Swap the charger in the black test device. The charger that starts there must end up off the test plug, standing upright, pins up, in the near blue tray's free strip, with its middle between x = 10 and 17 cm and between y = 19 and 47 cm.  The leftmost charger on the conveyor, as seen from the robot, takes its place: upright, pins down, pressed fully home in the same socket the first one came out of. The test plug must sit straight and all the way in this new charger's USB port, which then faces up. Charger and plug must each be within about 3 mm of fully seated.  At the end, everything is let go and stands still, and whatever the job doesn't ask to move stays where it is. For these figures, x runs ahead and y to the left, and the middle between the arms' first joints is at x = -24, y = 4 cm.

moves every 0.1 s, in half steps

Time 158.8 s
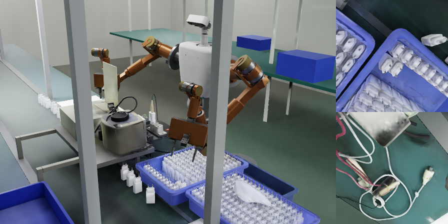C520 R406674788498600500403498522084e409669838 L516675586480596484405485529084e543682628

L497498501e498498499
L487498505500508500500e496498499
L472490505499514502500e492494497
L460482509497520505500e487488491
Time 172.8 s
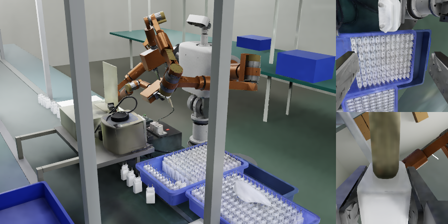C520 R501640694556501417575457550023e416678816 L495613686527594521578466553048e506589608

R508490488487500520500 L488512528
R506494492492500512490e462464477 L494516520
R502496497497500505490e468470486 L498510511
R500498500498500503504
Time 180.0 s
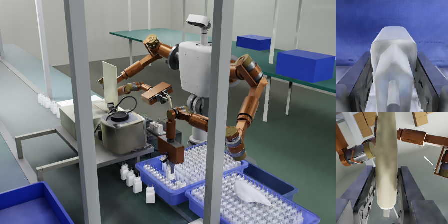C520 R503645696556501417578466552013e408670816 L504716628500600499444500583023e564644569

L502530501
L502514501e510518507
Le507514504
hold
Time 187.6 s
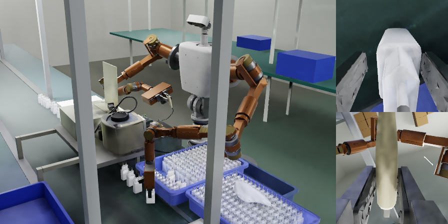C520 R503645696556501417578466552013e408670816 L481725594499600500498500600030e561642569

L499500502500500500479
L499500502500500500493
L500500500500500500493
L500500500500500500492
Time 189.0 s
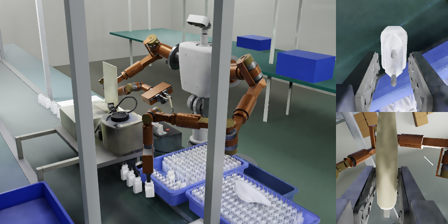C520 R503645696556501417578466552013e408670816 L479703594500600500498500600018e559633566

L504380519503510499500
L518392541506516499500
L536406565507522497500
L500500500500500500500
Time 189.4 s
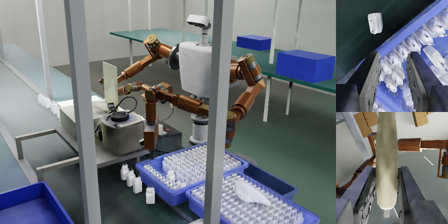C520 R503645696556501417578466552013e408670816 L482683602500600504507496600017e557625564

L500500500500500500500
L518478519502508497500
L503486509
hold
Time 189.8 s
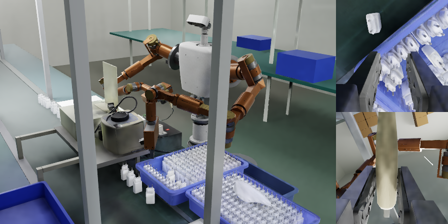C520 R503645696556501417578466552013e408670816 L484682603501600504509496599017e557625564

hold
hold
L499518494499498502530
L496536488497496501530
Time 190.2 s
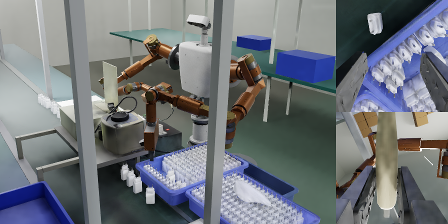C520 R503645696556501417578466552013e408670816 L484684602501600503508497600041e557626564

L493566478497494501511
L490588472496492502500
L493598471494490501500
L493600471496490502500
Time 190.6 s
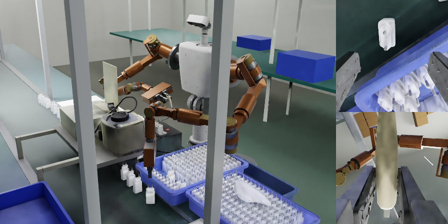C520 R503645696556501417578466552013e408670816 L481703596499600500502500600047e560633565

L495588482497494501494
L500576493498498499494
L501568498
L502562501
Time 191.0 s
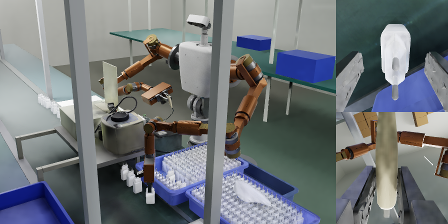C520 R503645696556501417578466552013e408670816 L481719594499600499500501600042e561640568

L501546503
L502532501
L500516500
L500504500
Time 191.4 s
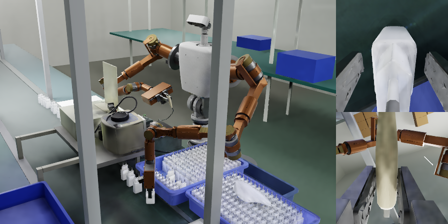C520 R503645696556501417578466552013e408670816 L481725594500600499500501600042e561643569

hold
hold
L500500500500500500474
L500500500500502500474
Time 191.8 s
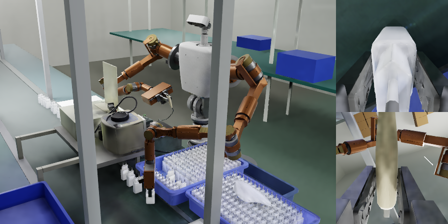C520 R503645696556501417578466552013e408670816 L481725594499600499500501600023e561643569

L500500500500500500492
L500500500500500500493
L500500500500500500493
L500500500500500500493
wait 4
L498482499
L497466498
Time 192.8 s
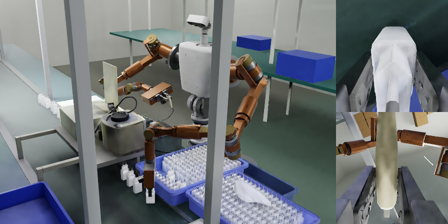C520 R503645696556501417578466552013e408670816 L481724594500600499500501600023e561642569

L493434496
L492408494
L491386496
L491374499502502501490
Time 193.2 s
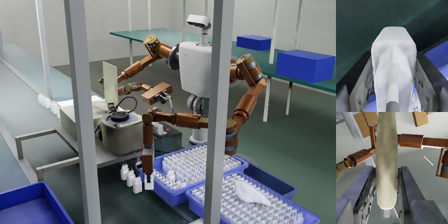C520 R503645696556501417578466552013e408670816 L479702593500600499501501600023e559633566

L503382521503510499490
L520394542504516498490
L535406569509522497490
L546416586509528497490
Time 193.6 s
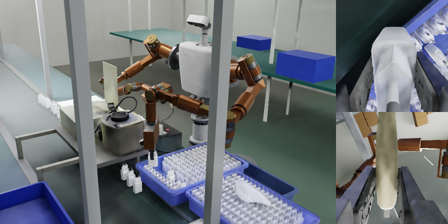C520 R503645696556501417578466552013e408670816 L485680605502600504514495599023e556625564

L550422591509530497490
L551422589511530495490
L548422590511530495490
L546422593509530497490
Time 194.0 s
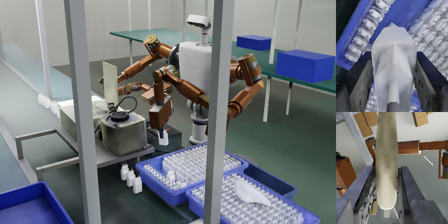C520 R503645696556501417578466552013e408670816 L495666622507599510533488593023e551620565

L538420598509530497490
L530418599511530495490
L518418602512530496490
L511418602511530498490
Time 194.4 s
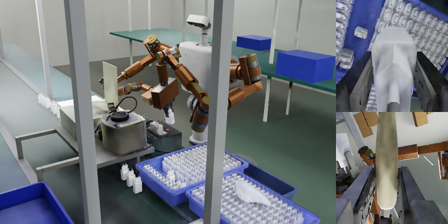C520 R503645696556501417578466552013e408670816 L502646647514598517555478580023e535612574

L503418603509530497490
L495420605509530497490
L491422603509530497490
L491424600509530497490
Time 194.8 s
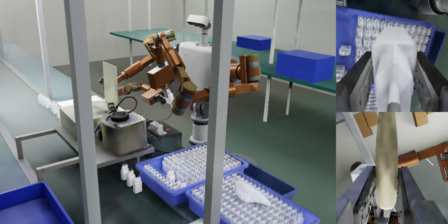C520 R503645696556501417578466552013e408670816 L502629669521596520571471564023e518602589

L492436591508524496490
L491446581507520497490
L483474573504514498490
L474498567501506498490
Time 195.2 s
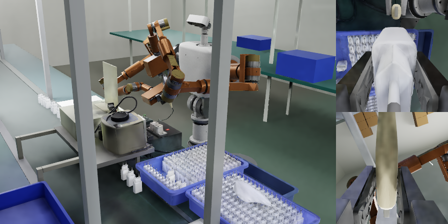C520 R503645696556501417578466552013e408670816 L498620686526594521577466554023e508595604

L483518551
L494530534
L502530518
L506526509
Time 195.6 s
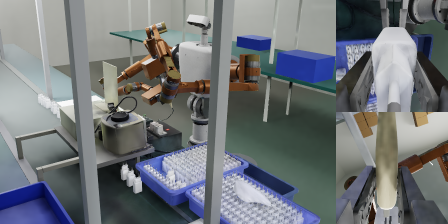C520 R503645696556501417578466552013e408670816 L497625692527594521578466553023e505597609

L503516502
L500504500
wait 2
L501502503
L501504503
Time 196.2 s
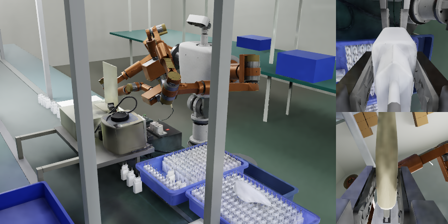C520 R503645696556501417578466552013e408670816 L497627692527594521578466553023e505598609

L501504503
hold
L500502500
L502504501
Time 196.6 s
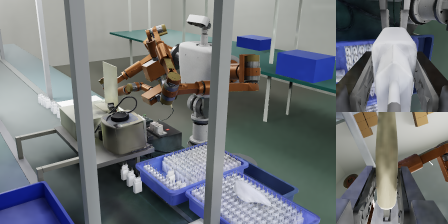C520 R503645696556501417578466552013e408670816 L497628693527594521578466553023e505599609

L501504503
L502504501
hold
L500504500
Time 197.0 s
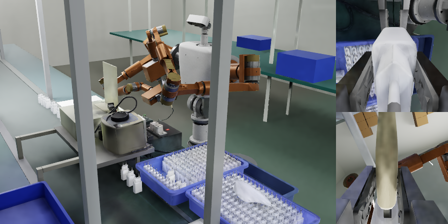C520 R503645696556501417578466552013e408670816 L497628693527594521578466553023e505599609

L499504502
L502504501
L502504501
L502504501
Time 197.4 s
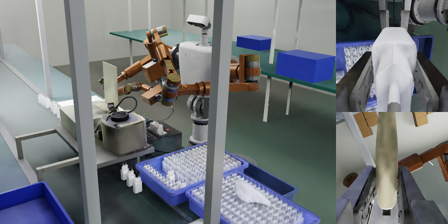C520 R503645696556501417578466552013e408670816 L498629693526594521578466553023e505600609

L502504501
L502504501
L502504501
L502504501
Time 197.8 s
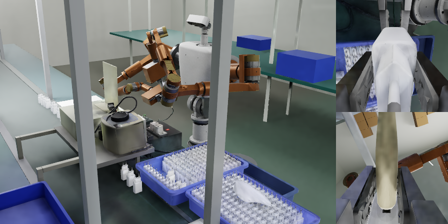C520 R503645696556501417578466552013e408670816 L498630693526594521578466553023e505600609

L502506501
L502506501
L502504501
L502504501
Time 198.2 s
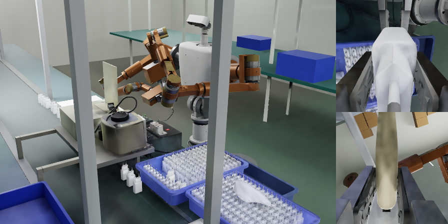C520 R503646696556501417578465552013e408670816 L498631694526594521578466553023e505601609

L502506501
L502506501
L502504501
L502504501
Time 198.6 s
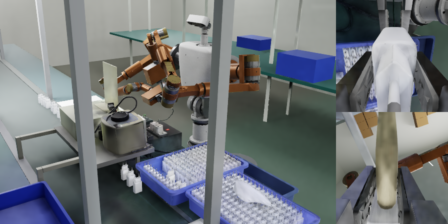C520 R503646696556501417578466552013e408670816 L498632694526594521578466553023e505602609

L502506501
L502504501
L502504501
hold
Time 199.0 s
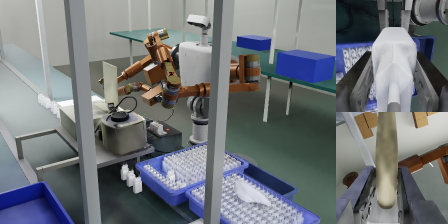C520 R503646696556502417578466552013e408670816 L498633694526594521578466553023e505602609

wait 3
L498498499
L498494499
R500500500500500500523 L498492499
R500502500500500500523e478478490 L497490498
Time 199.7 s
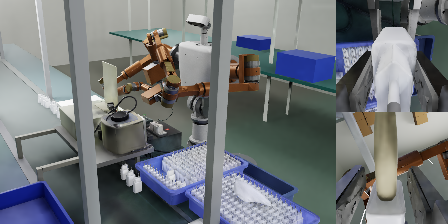C520 R503644696556500417578465552032e407670815 L498632694526594521578466553023e505602609

R500490493501500503508e474470478 L498494499
R497476486
R497474486
R499478487
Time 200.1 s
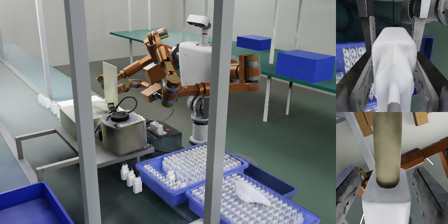C520 R502640694556501417578466552036e404666811 L498631694526594521578466553023e505601609

R500490493500500500480
R499500497500500500480
R500502500500500500493
R500502500500500500493
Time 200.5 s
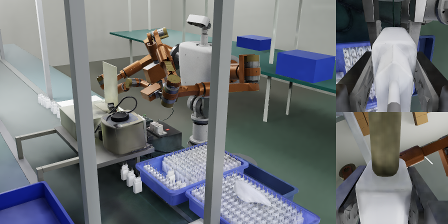C520 R502638693556500417578466553023e404666809 L498631694526594521578466553023e505601609

R500502500500500500493
hold
hold
hold
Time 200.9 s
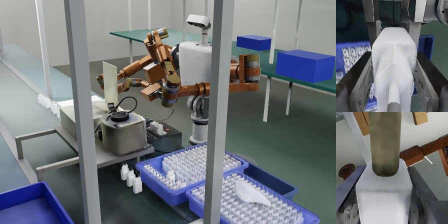C520 R503638693556500417578466553023e404665809 L499631694527594521578466553023e505601609

hold
L500500500500500500524
L500500500500500500524
L500500500502500501509
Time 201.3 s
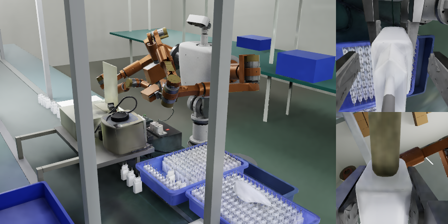C520 R503639693556501417578465553023e404665809 L498631694527594521578466553046e505601609

hold
hold
hold
L495484497
L489466491
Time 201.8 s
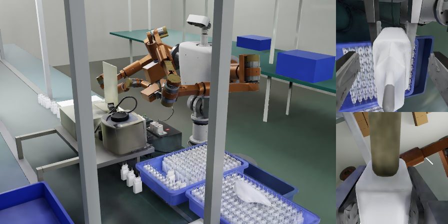C520 R503639693556501417578465553023e404665809 L498629693526594522577466553046e505600609

L483442486
L480426484
L492440468
L506460456
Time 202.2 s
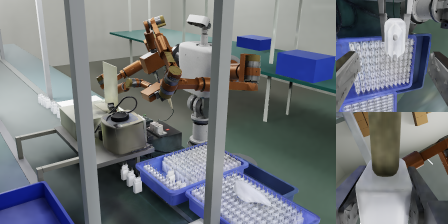C520 R503639693556500417578465553023e404665810 L495616688526594522577466554046e506592607

R497504505507500490490 L527482431
R494508513513500480490 L545500412
R487516523525500463490 L548506407
R482520531535500449490 L547506409
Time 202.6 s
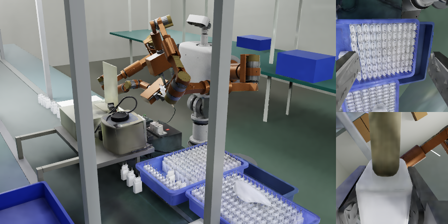C520 R501641697556500417568443546023e405668816 L504615670526594522578466553046e514595593

R477524538541500439490 L539504425
R477526542545500434504 L530504438
R475528544547500433500 L522502457
R474528543546500435490 L516502470
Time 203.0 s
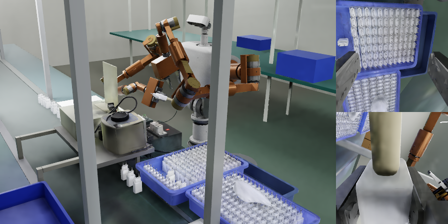C520 R496646706556500417528406519023e408671832 L510616658526594522577466554046e522598584

R474528543545502434490 L507502486
R477526542546502432504e524508576
R478526543546500432500
R477524542546500432490
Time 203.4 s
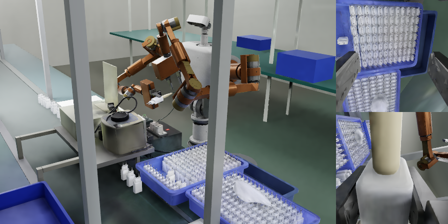C520 R491651714556500417483402489023e412672846 L511616657526594522577466554046e523598583

R475524541547500433490
R475522544546500432504e548512576
R475522544545500434500e558514575
R478522543546500432490
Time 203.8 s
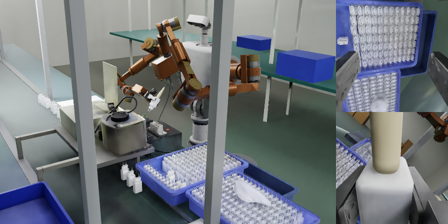C520 R486656724556500417434439455023e420672863 L511616657526594522577466554046e523598583

R479520539542500437490
R480518537539500442504
R483516532533500450500e530494544
R485514526528500461490e533500537
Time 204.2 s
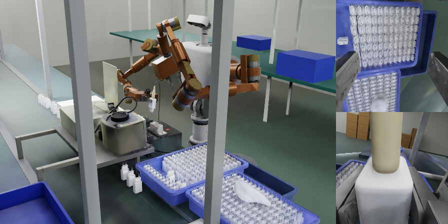C520 R481660731556500417418485445023e425670874 L511616657526594522577466554046e523598583

R489528519519500472490
R494544513513500480504
R497552505508500488500
R501554503502500497490
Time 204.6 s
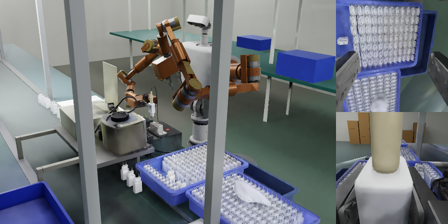C520 R479669734556500417417500444023e432672878 L511616657526594522577466554046e523598583

R502542501
R500528500500500500504e535520502
R500514500500500500490e526514501
R503504499500500500493
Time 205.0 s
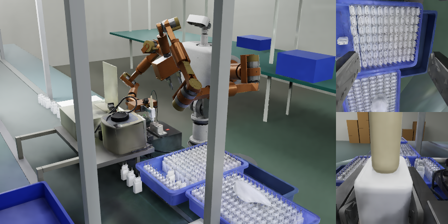C520 R479675734556501417417500444022e438675878 L511616657526594522577466554046e523598583

R502500501500500500494
R500500500500500500494
R500500500500500500504
hold
hold
R499500497
R499502497
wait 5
R500502500
R500504500
R500504500500500500490
